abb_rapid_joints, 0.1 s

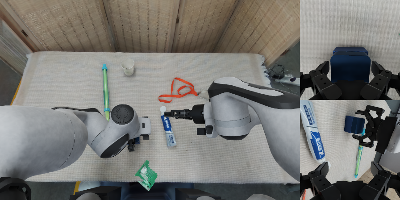R joints 48 -10 -47 -158 74 133 67, 384 -93 155, 13 79 -60, -19 61 77, 85. L joints 24 7 -48 -163 18 166 -1, 314 80 34, -1 0 -100, -100 -9 1, 85. Camera 154 -5 846, 40 1 -92, 2 -100 0
T_ROB_R: MoveAbsJ [48.1,-10.1,-46.7,-157.9,74.4,133.2,66.8], vmax, fine, tool0;
T_ROB_R: g_MoveTo 84.8;
T_ROB_L: MoveAbsJ [24.3,6.5,-47.6,-162.6,18.5,165.8,-1.3], vmax, fine, tool0;
T_ROB_L: g_MoveTo 84.9;

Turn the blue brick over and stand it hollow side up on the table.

T_ROB_R: g_MoveTo 84.9;
T_ROB_L: MoveAbsJ [24.2,5.7,-47.7,-162.8,18.5,165.7,-1.6], vmax, fine, tool0;
T_ROB_L: g_MoveTo 45.0;
